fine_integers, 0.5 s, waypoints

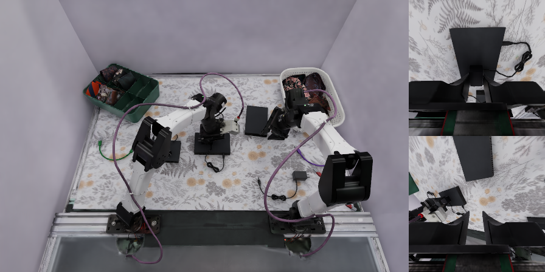R 321 -212 127, 38 29 -88, -34 -84 -42, 32. L 347 22 46, -1 -24 -97, -100 3 0, 32. Camera -188 19 950, 52 2 -85, 0 -100 -2
32093,-21195,12691,-26610,5991,-4433,3171,34653,2172,4632,20609,-21185,2488,3186

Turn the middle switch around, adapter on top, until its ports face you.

32085,-21192,12683,-26611,5995,-4419,3176,34791,2070,9263,20604,-21186,2532,5252
